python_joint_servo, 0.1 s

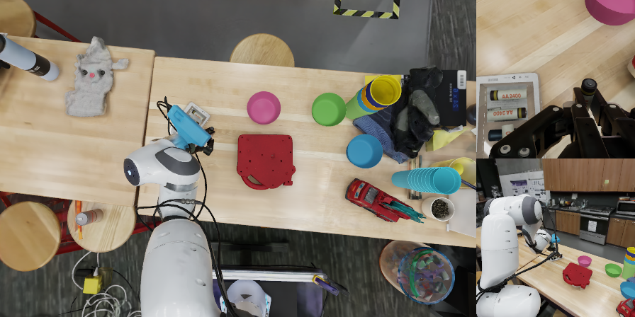R joints 24 19 -5 -124 -61 142 -68, 596 117 80, 41 -44 -80, -69 -72 5, 14. Camera 449 -3 963, 6 3 -100, -1 -100 -3
arm.servo_j([0.424, 0.325, -0.092, -2.162, -1.058, 2.475, -1.195])
arm.gripper.move(0.014)

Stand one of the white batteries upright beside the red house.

arm.servo_j([0.601, 0.335, -0.159, -2.257, -1.488, 2.243, -0.678])
arm.gripper.move(0.000)
